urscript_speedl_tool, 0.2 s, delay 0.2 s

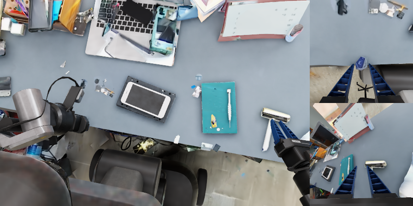R 255 775 25, -25 56 79, 84 53 -11, 29. L -369 851 30, -1 100 0, 98 0 -21, 44. Camera 863, -13 98 12, 99 13 0

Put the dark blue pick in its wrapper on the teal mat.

speedl(in_tool([0.000, 0.000, 0.000, 0.00, 0.00, 0.00]), a=5) # right
rq_move(180) # right
speedl(in_tool([-0.025, -0.002, 0.000, 0.00, -0.01, -0.01]), a=5) # left
rq_move(144) # left
